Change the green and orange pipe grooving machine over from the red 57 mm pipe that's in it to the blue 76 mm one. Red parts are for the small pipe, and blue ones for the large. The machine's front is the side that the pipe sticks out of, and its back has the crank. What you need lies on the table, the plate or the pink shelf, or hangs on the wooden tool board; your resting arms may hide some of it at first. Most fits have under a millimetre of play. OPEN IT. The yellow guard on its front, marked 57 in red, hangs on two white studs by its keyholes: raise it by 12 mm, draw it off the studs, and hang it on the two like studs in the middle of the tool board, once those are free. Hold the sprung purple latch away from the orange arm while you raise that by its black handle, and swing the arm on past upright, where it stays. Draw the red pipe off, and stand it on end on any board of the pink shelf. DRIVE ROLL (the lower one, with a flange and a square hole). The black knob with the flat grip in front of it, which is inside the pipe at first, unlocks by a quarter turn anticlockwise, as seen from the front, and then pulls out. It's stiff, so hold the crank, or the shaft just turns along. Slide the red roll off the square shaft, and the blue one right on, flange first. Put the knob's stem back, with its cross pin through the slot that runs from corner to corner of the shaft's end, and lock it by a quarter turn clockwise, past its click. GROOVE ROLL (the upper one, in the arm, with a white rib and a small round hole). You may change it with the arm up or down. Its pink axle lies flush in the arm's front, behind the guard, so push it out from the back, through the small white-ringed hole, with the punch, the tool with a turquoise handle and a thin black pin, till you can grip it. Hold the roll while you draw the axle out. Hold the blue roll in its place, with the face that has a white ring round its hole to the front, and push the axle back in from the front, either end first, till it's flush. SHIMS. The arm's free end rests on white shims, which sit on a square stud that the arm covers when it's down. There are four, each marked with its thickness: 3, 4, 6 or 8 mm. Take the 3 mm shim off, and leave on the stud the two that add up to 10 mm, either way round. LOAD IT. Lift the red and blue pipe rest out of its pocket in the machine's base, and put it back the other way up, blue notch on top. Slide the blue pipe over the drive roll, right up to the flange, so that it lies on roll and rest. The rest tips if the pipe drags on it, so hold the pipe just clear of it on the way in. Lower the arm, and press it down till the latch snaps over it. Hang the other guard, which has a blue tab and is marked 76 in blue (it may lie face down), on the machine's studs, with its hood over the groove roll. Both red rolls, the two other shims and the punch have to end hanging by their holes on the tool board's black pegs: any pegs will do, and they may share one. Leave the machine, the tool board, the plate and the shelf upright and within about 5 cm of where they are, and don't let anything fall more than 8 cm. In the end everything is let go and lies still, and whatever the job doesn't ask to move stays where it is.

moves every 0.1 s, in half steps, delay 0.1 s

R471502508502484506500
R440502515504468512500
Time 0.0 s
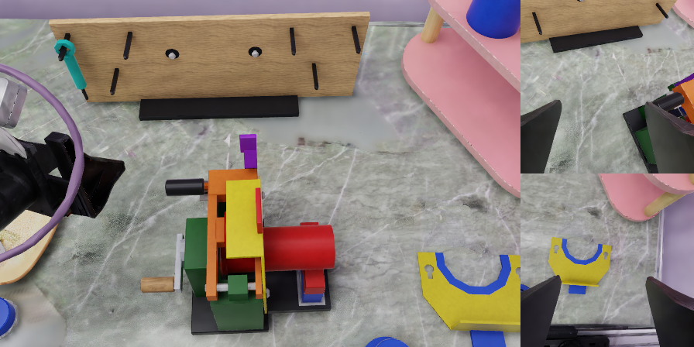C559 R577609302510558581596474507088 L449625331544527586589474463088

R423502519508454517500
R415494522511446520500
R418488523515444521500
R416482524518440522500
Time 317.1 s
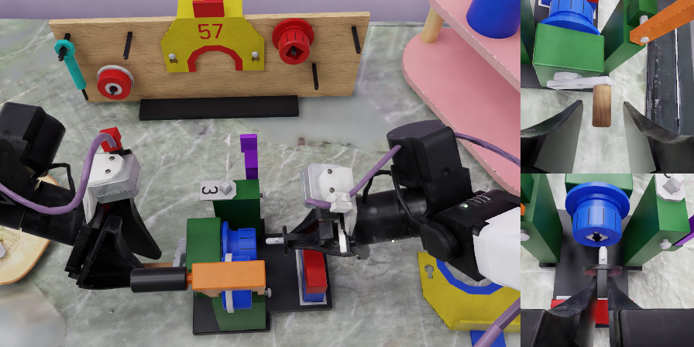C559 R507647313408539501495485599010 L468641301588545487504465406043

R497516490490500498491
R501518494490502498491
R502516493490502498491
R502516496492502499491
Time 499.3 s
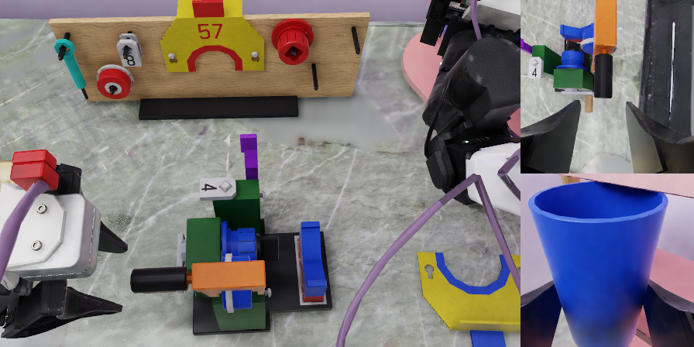C559 R571607380541479589591499458076 L471600284581557509504509401049

R456554456471456493490
R464562462460460489490
R470570465453464486490
R473572470449466485490
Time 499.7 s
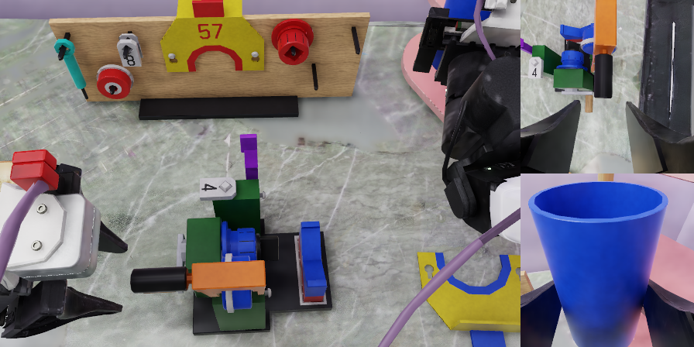C559 R563609373519487597598492480076 L471600284581557509504509401049

R479574471446470484490
R483578470445472483490
R488574469445474483490
R487570472448472483490
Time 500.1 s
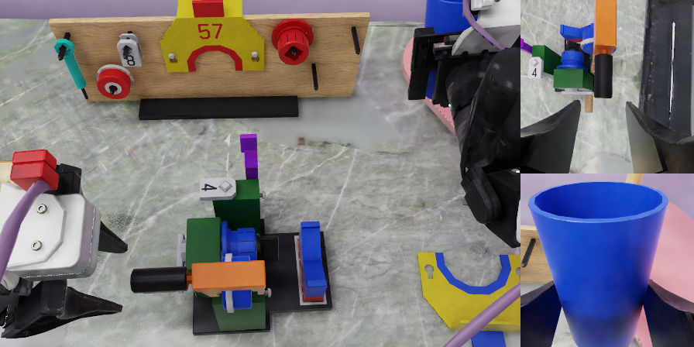C559 R558615368503509600598483498076 L471600284581557509504509401049

R486564473449472482490
R487562472451472483490
R486562470451474483490
R488562469451474483490
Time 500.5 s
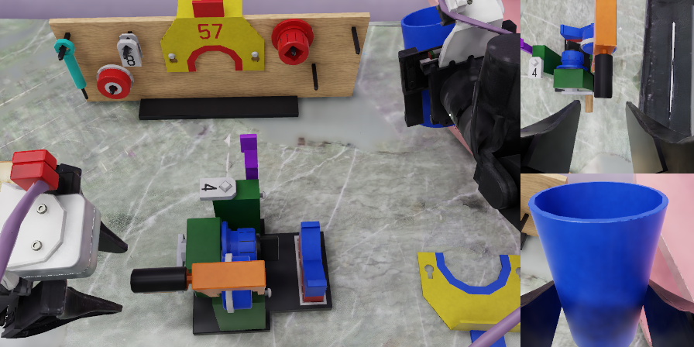C559 R555623363491532594596477517076 L471600284581557509504509401049

R488564469452474482490
R485566469451472481490
R482574468449472482490
R482584468447472481490
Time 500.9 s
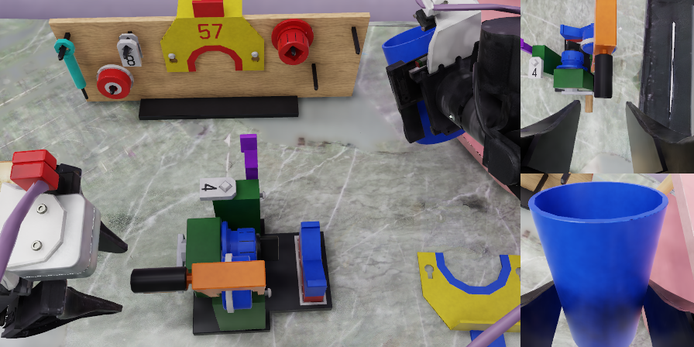C559 R552626359482550585590474534076 L471600284581557509504509401049

R485588466445472480490
R485588463445472480490
R484586461445472480490
R483586460447472481490
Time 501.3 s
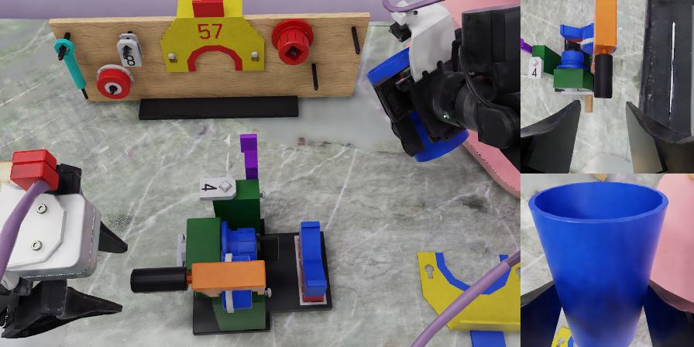C559 R550633355478568570583475550076 L471600284581557509504509401049

R482588458445472483490
R485590456444472481490
R486590454442472480490
R488592450442472480490
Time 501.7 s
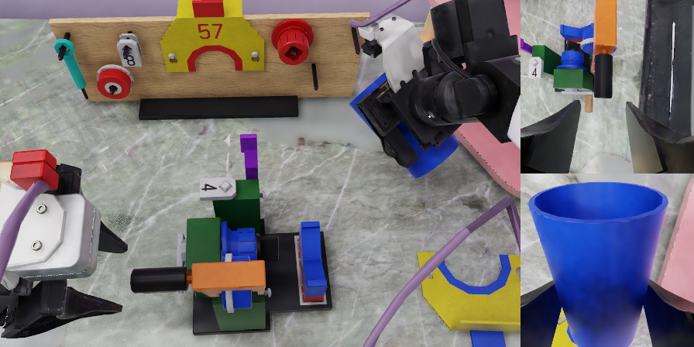C559 R546641352477582552573480565076 L471600284581557509504509401049

R490592446441472478490
R488594453445474480490
R485592463448474480490
R489592468457482486490
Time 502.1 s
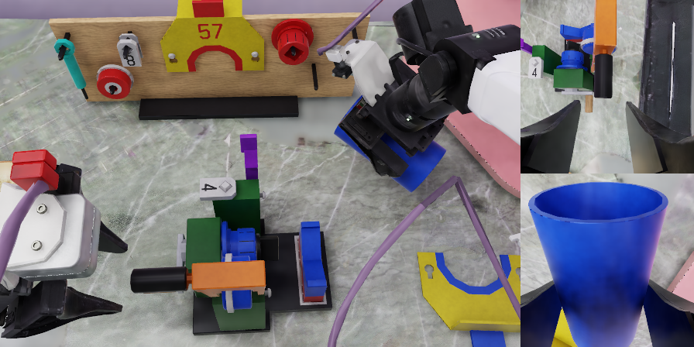C559 R544648350479592534564486576076 L471600284581557509504509401049

R498588468463488489490
R505582465468494492490
R508570468471498493490
R507564471475498494490
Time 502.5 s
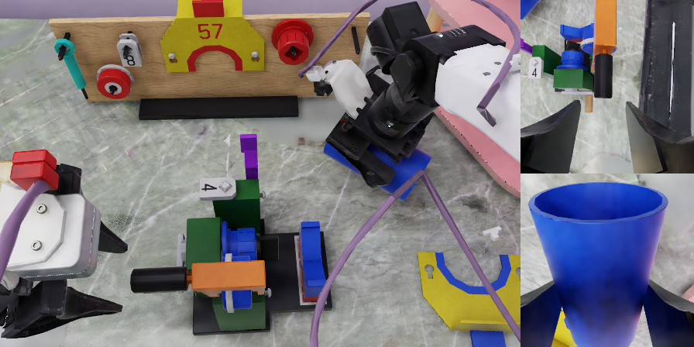C559 R541657349482596522557492582076 L471600284581557509504509401049

R506560472479500496490
R504558473482500497490
R504560473483500498490
R506564472482500497490
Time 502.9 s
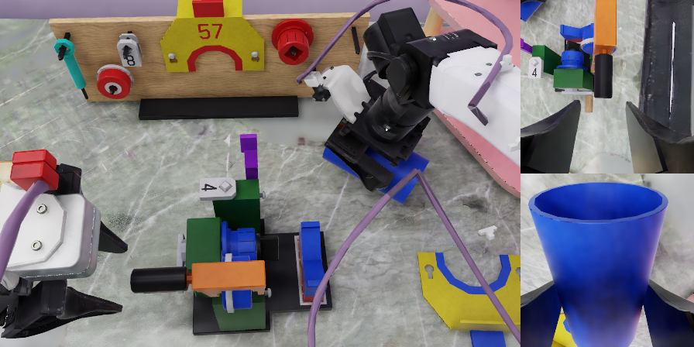C559 R541659349482596520556493582076 L471600284581557509504509401049

R508566462479500496490
R510566456475500494490
R510564456475500494490
R510558458475500494490
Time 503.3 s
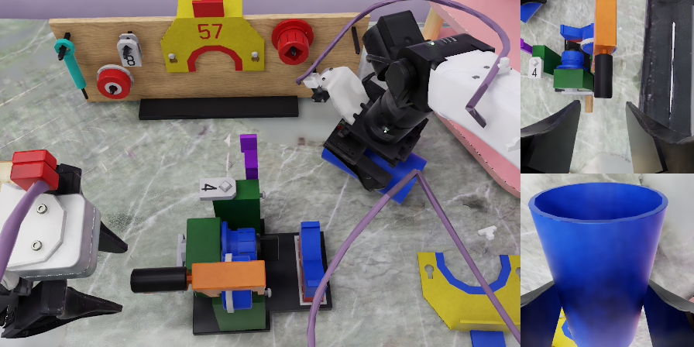C559 R541661350482596521556492582076 L471600284581557509504509401049

R510558458476500496490
R510558458476500496490
R510556458476500496490
R511556460476500496490
R510550464478500495490
R509534472485500497490
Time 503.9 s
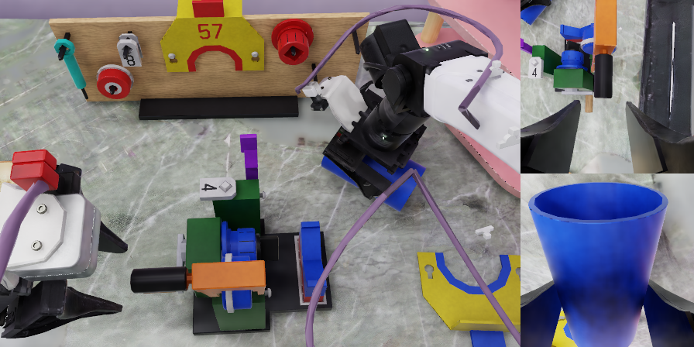C559 R541665348483597517556496583076 L471600284581557509504509401049

R506512482490502498490
R504496489
R504494492
R502494493
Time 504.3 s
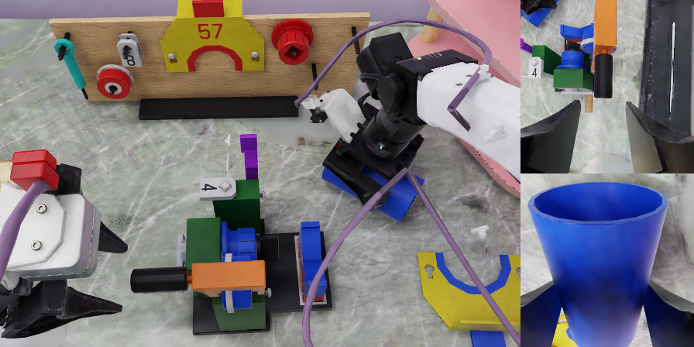C559 R542669346484598512556499583076 L471600284581557509504509401049

R503494495
R502494496
R502494496
R502494496
R502494496
R502494499
R502494499
R502494499
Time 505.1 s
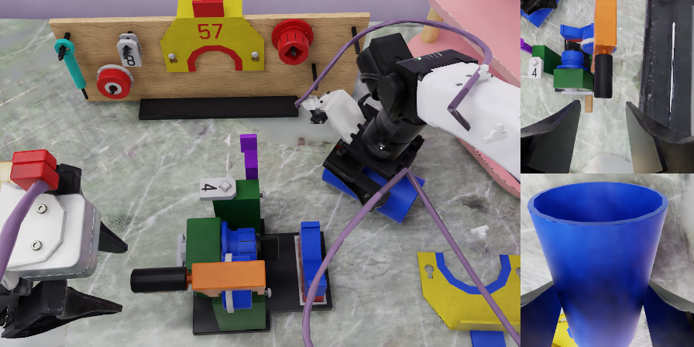C559 R542669345484598512556500583076 L471600284581557509504509401049

R500494503
R499494506
R501494507
R499494508
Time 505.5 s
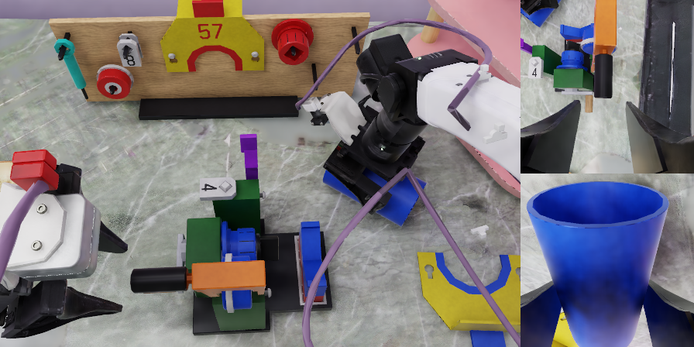C559 R542669344484598510556501583076 L471600284581557509504509401049

R499494508
R498494507504500502514
R499496508504500502512
R499496508504500502511
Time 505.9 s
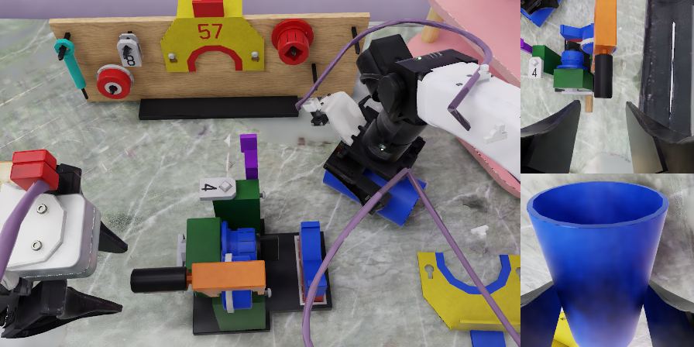C559 R542669344484598510556501583076 L471600284581557509504509401049

R498498510
R496502508
R496504508
R498504507
R498504507
R498504507
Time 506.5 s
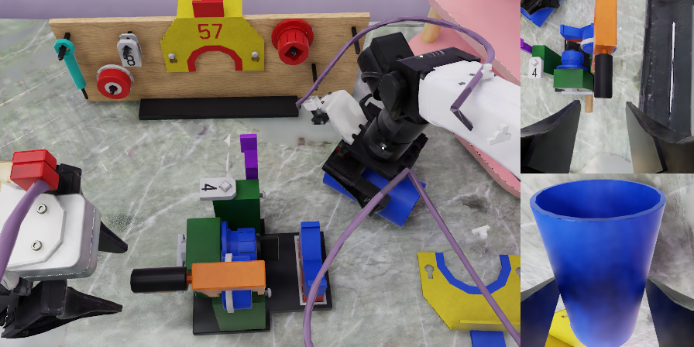C559 R542667344484598510556501583086 L471600284581557509504509401049

R492492512511496514500
R488482520521494526500
R493474513527494537500
R504470502531494542500
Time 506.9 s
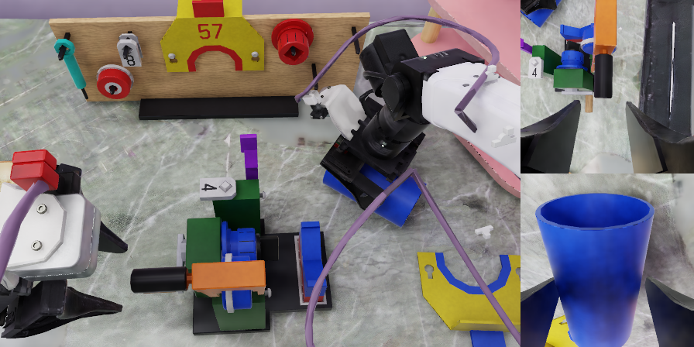C559 R540667346480597514556500583086 L471600284581557509504509401049

R510476497531494542500
R507484497530494540500
R503492497529492539500
R502496496527492537500
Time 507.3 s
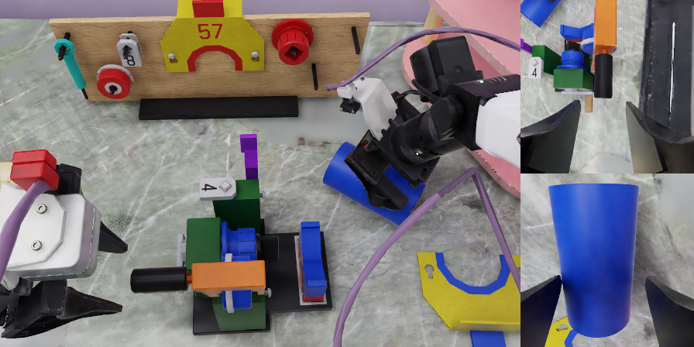C559 R543661345461587530557498582086 L471600284581557509504509401049

R502500493526492535500
R502498493525494534500
R502498496524494532500
R502500496524494532500
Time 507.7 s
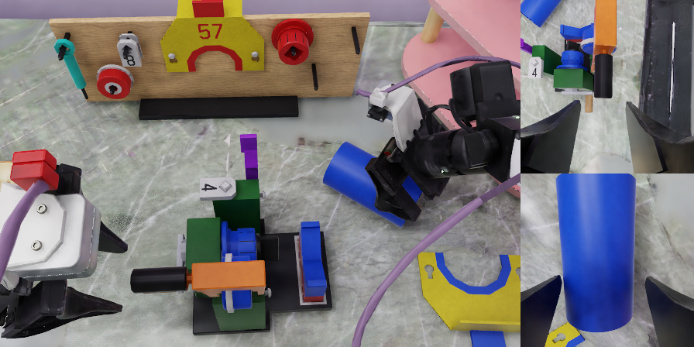C559 R545660343449577538557498582086 L471600284581557509504509401049

R501508494521494529500
R501514492520494528500
R501516492515494521500
R501514492511496517500
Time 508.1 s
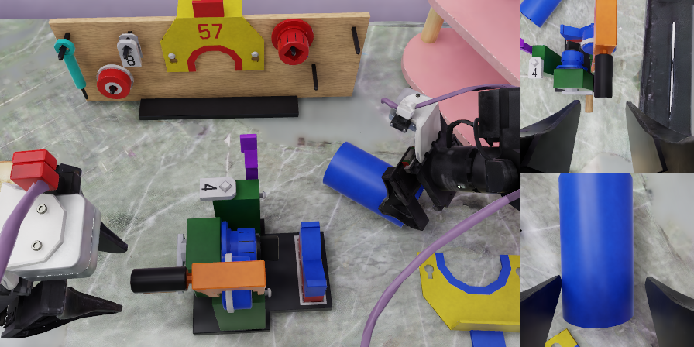C559 R547661342440566544558498582086 L471600284581557509504509401049

R502512490507496512500
R504516489504498512500
R509520485502500509500
R507522484501500507500
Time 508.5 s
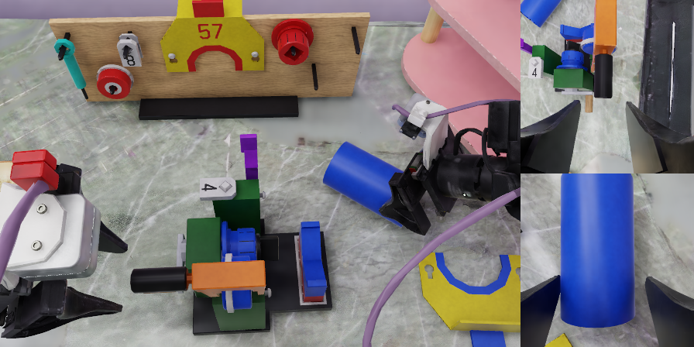C559 R547662342435560547557498582086 L471600284581557509504509401049

R506520485
R503516487
R503514487
R501514486
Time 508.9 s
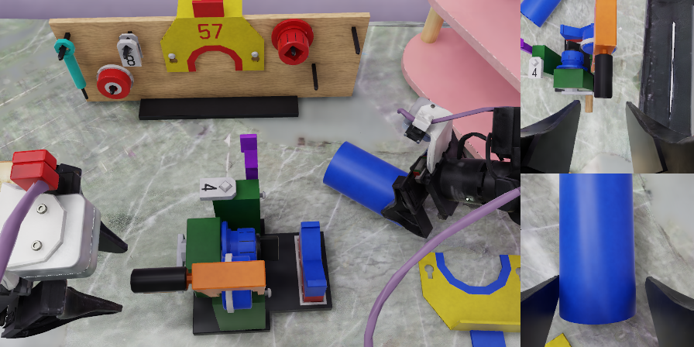C559 R548662341435559547558498582086 L471600284581557509504509401049

R501516486
R500514487
R499508493
R499504498
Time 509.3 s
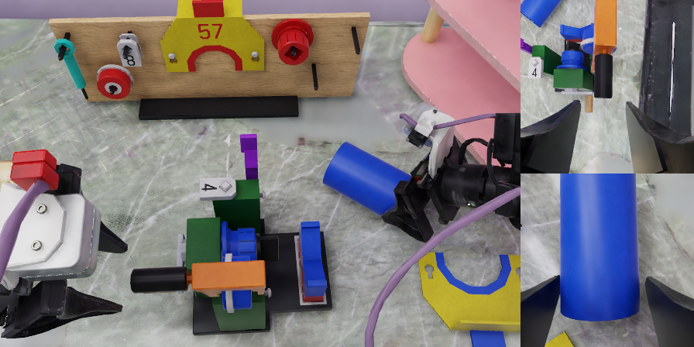C559 R548664340434559547558500582086 L471600284581557509504509401049

hold
R500504497
R500504497
R500506497
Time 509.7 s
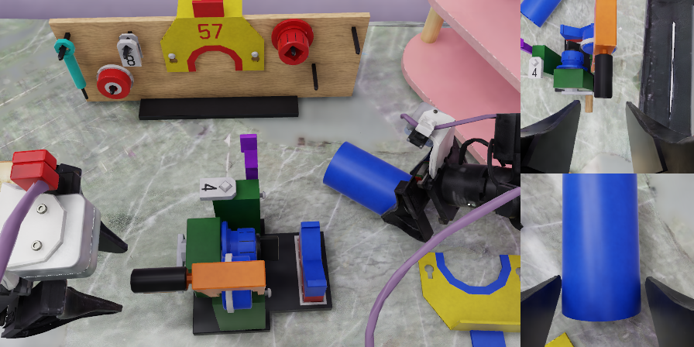C559 R548663340433558547558500582086 L471600284581557509504509401049

R500504497
R502504499
hold
hold
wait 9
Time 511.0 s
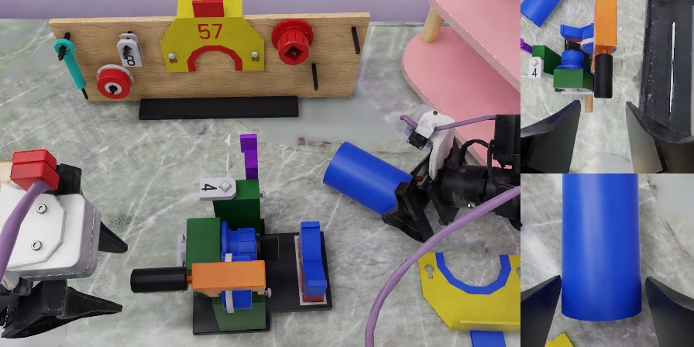C559 R548664340433558547557500582086 L471600284581557509504509401048

hold
R492500506
R487500513
R485498517
R485494523
R482486525
R476482524504498499500
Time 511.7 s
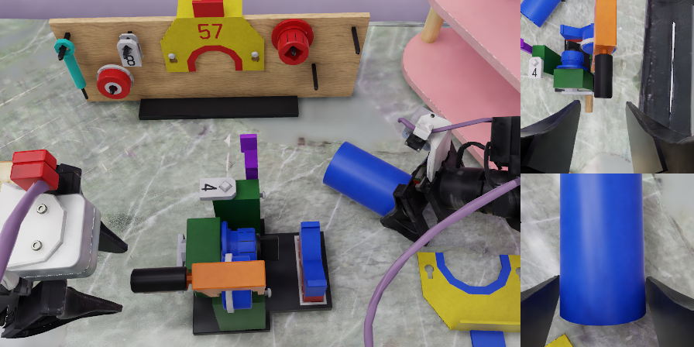C559 R548666340433559545557502582086 L471600284581557509504509401048

R474484521
R476484522
R484486518
R489486519
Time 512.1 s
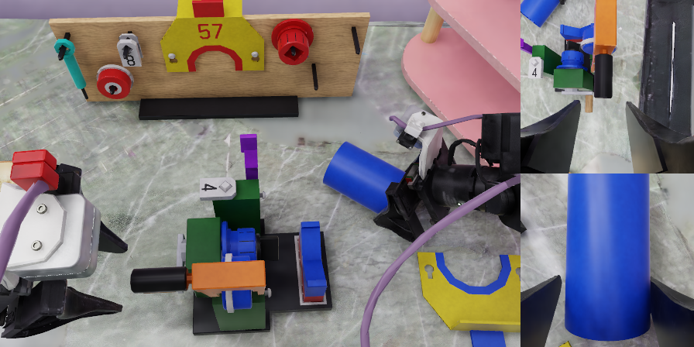C559 R546666340432559544556502583086 L471600284581557509504509401048

R492486519506502498500
R492486519506502498500
R492486519506502498500
R492486519
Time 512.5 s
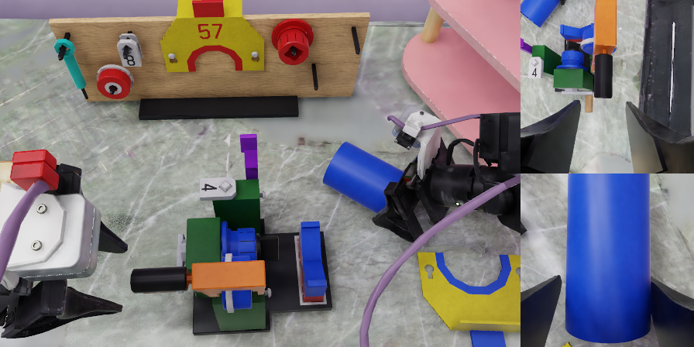C559 R545666340433559544556502583086 L471600284581557509504509401048

R495488517
R500494510
R502498506
hold
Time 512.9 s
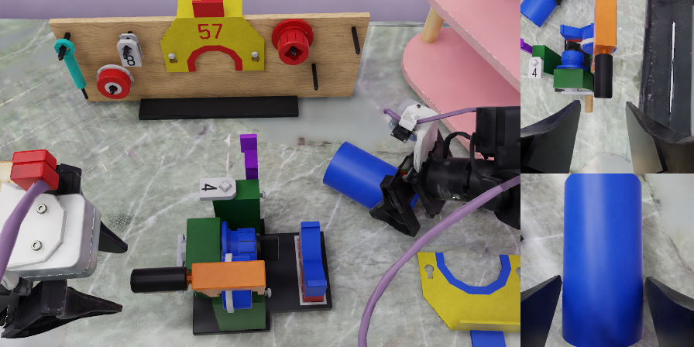C559 R544664342433559546556500583086 L471600284581557509504509401048

hold
hold
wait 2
R500500500500498500477
R502500499500498500477
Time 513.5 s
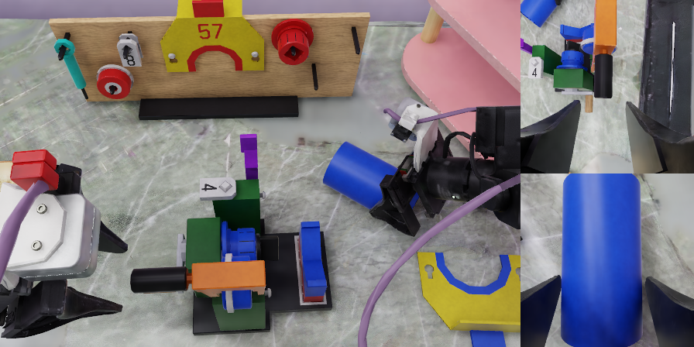C559 R544664343433559546556500583084 L471600284581557509504509401048

R500500497500500500483
R500500497500500500489
R500500497500500500489
R500500497500500500489
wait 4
R501484494498500501490
R501468492496500501490
R501454494498500501490
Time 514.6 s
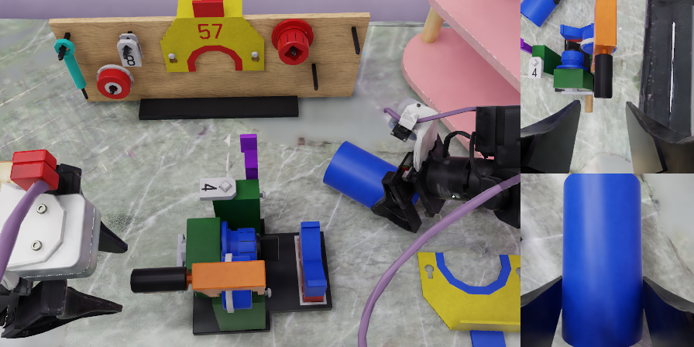C559 R544664343433559546557500582076 L471600284581557509504509401048

R499442498
R498446504
R497448513510498502490
R496456514511498501490
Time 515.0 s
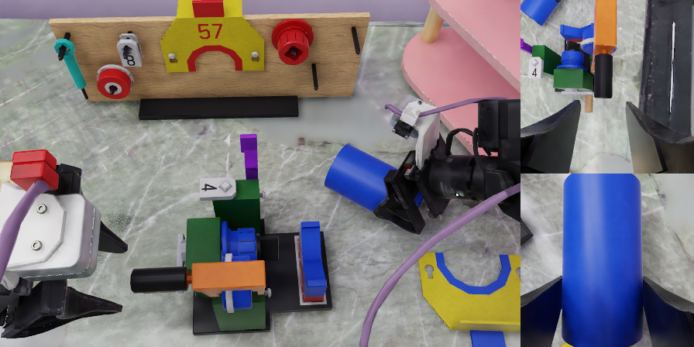C559 R544662341434562543557504582076 L471600284581557509504509401048

R496462514511498501490
R495462517513498503490
R497460518513498503490
R497462518513498503490
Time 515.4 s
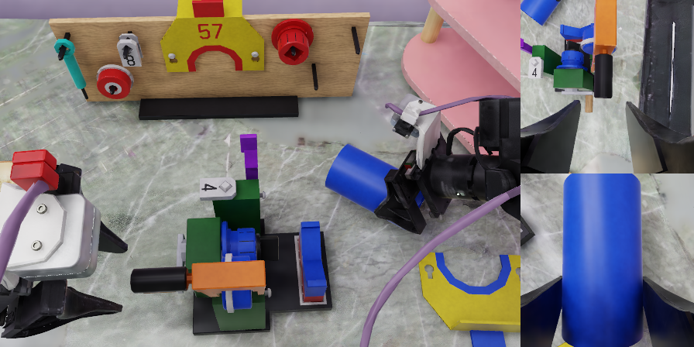C559 R545661340434562543557504582076 L471600284581557509504509401048

R496470514510498502490
R497484505505498503490
R496498498
R495504497
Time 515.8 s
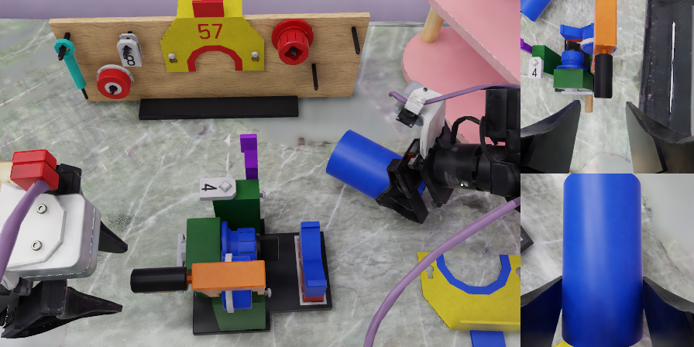C559 R544657343434559546557500582076 L471600284581557509504509401048

R495504497
R495504497
R497504497
R499504498
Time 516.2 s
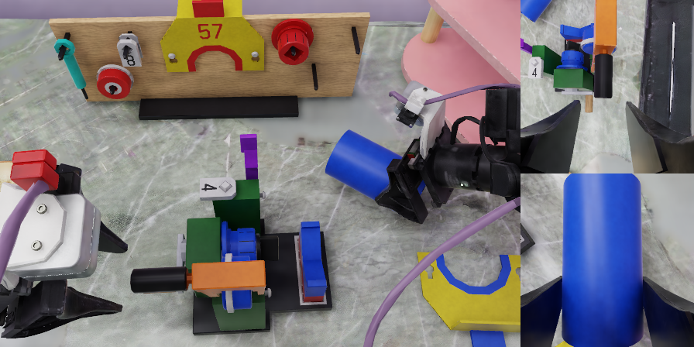C559 R544657343433559545556500583076 L471600284581557509504509401048

R499504498
R499506498
R500506500
R502506499
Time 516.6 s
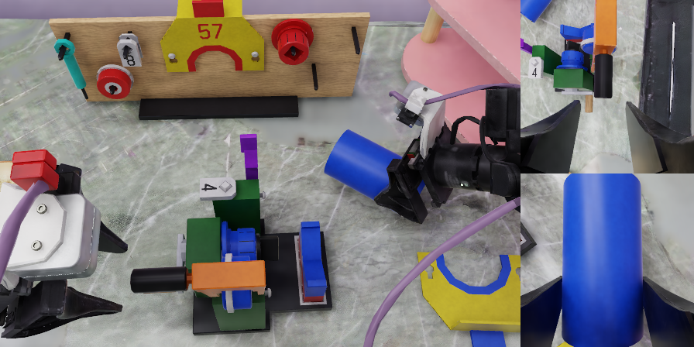C559 R544656343433558545556500583076 L471600284581557509504509401048

R500506497
R500508497
R500508497
R502508496
R502508496
R501508494
R500506497
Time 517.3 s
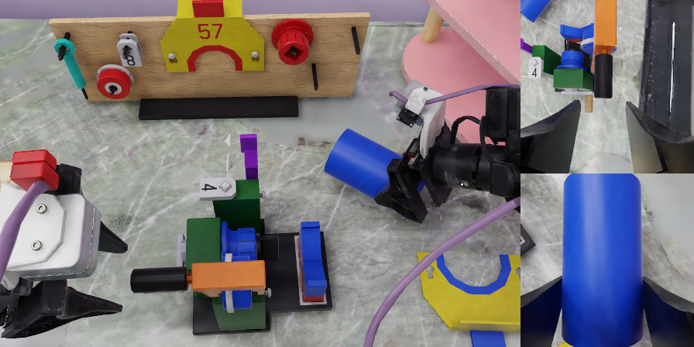C559 R544656343433558546556500583076 L471600284581557509504509401048

R500504497
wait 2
R495490471496484498490
R489476445492468499490
R489474445492468499490
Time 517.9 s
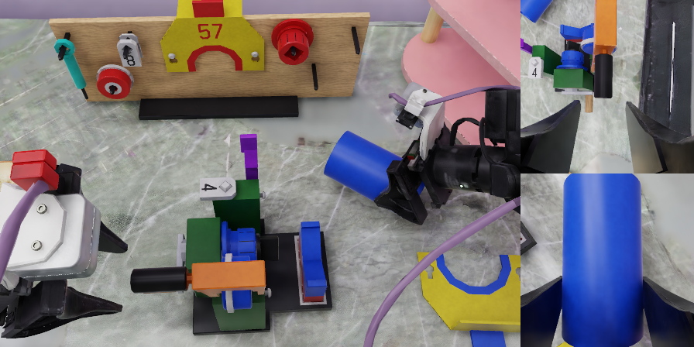C559 R544657341432559543554501584076 L471600284581557509504509401048

R482440443494458499490
R480408447503452500490
R477386436507444499490
R473378419507438499490
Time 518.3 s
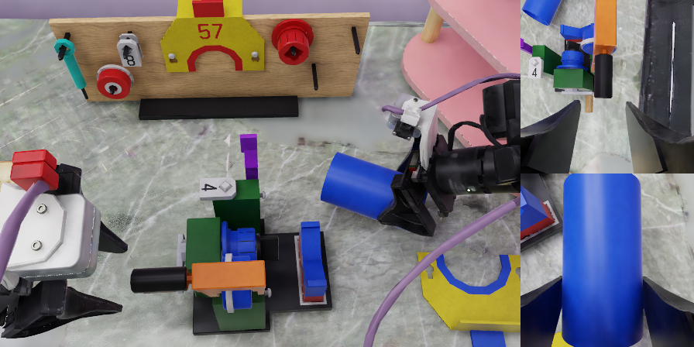C559 R542653335426562528538504592076 L471600284581557509504509401048

R468404403507440497490
R464432395509442495490
R455478390503448497490
R451508395499456498490
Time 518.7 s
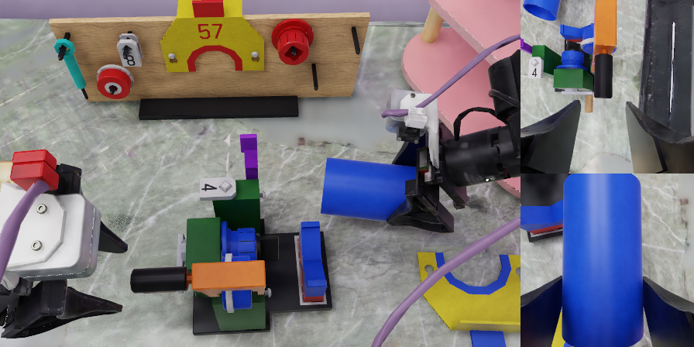C559 R539642327423563513514496599076 L471600284581557509504509401048

R453524420494472499490
R457534437489486499490
R460522463493494501490
R465512482
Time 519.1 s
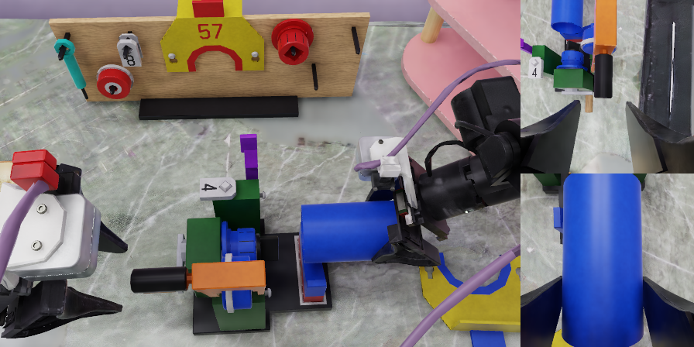C559 R532647316423564500498498600076 L471600284581557509504509401048

R467504488
R467500491
R468494492
R473490496
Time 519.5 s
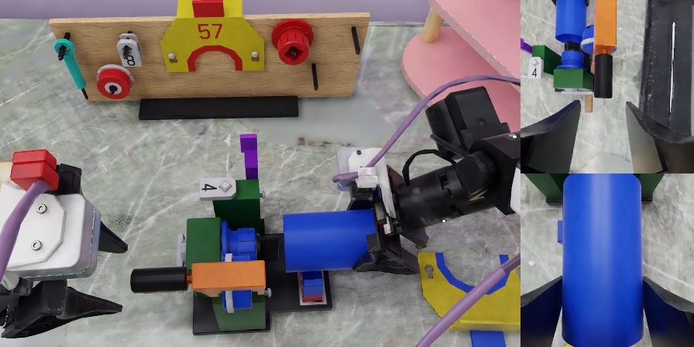C559 R526649314422562498497499600076 L471600284581557509504509401048

R479490496
R491492495
R492494491
R493494488497502497490
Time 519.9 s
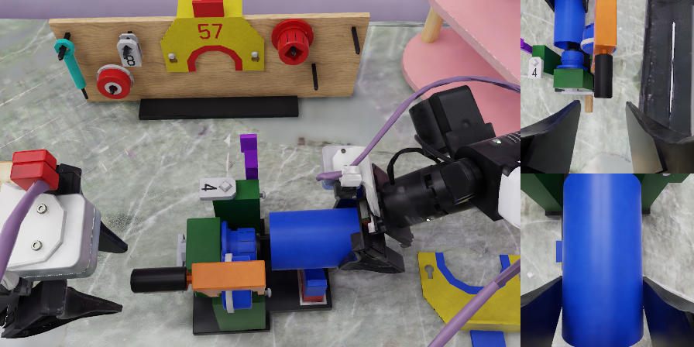C559 R522648315421562499497498600076 L471600284581557509504509401048

R490496485
R489496483497498497490
R493496482
R499494486
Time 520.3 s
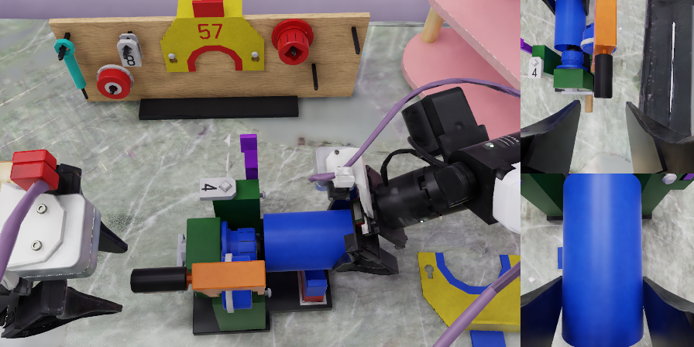C559 R520648314421561498497499600076 L471600284581557509504509401048

R501494489
R502494490
R502494490
R502494490
R502494490
R504494492
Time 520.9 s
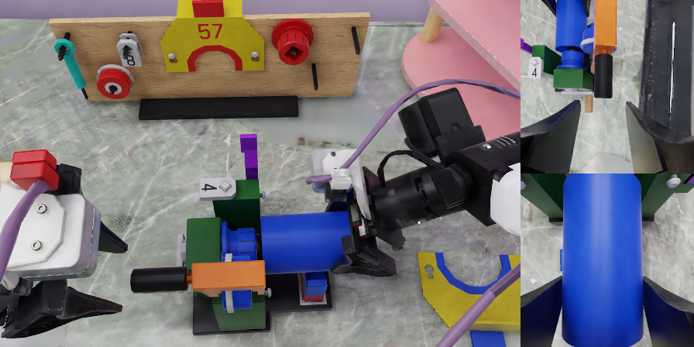C559 R519648314421562497496499600076 L471600284581557509504509401048

R505496493
R505498493
R503500495
R502500499
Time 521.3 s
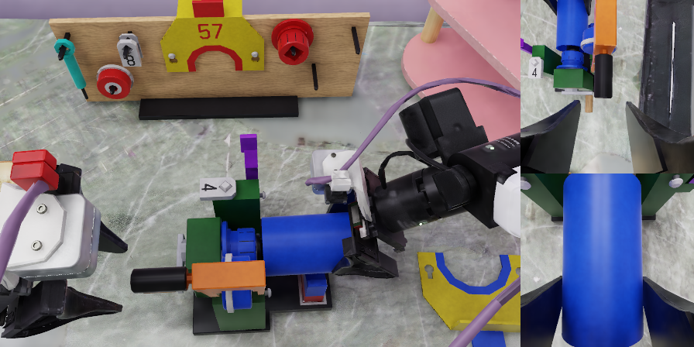C559 R520648313422562498496499600076 L471600284581557509504509401048

hold
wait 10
R494498505
R488498507503502500490
R483496511
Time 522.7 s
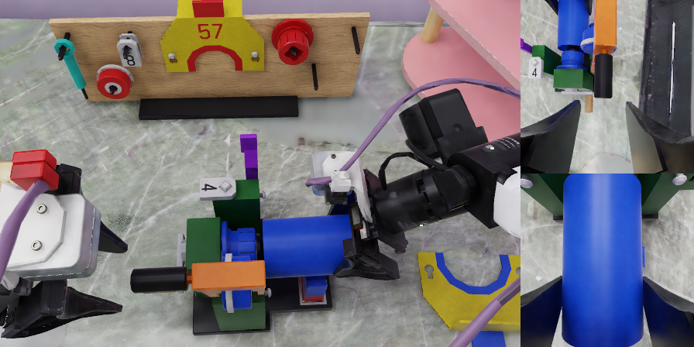C559 R520648312422563497497500600076 L471600284581557509504509401048

R483498511
R482498512
R481500515
R483500514
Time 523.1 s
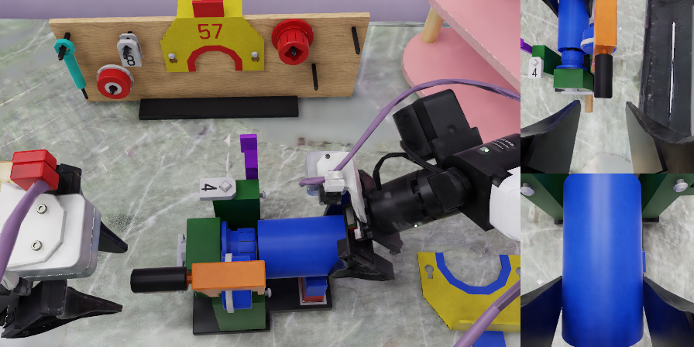C559 R518648312422563497497501600076 L471600284581557509504509401048

R480502514
R479504515
R480504516
R479504515
